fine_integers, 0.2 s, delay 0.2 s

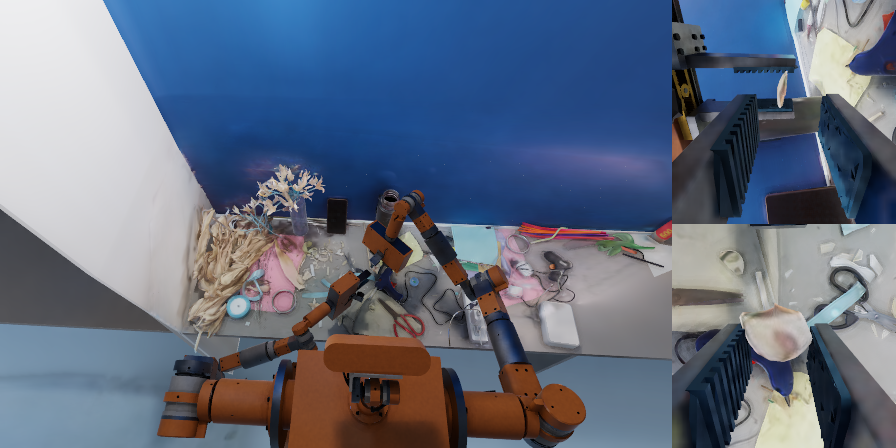R 473 -62 150, -17 15 -97, 70 71 -1, 26. L 429 -18 157, 70 -67 -24, -18 16 -97, 29. Camera -91 47 1273, 55 3 -84, 5 -100 -1
47314,-6204,14977,-11104,-27045,-1173,2592,42934,-1781,15747,-8572,19754,-15549,2911

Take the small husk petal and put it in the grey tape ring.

47416,-6314,14918,-11135,-27032,-1187,0,43777,-2884,15879,-8485,19774,-15607,2846
